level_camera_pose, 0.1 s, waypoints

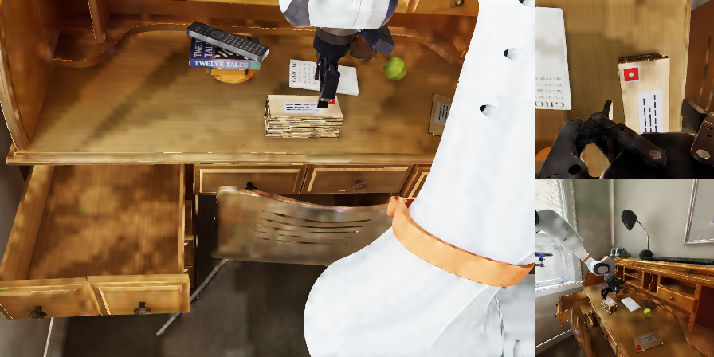R 185 618 770, 1 100 0, 0 0 -100, 88. Camera 713, 9 76 64, 99 -11 0
R546654443501600500500500400088

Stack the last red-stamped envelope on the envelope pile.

R557653445500600500477500403088
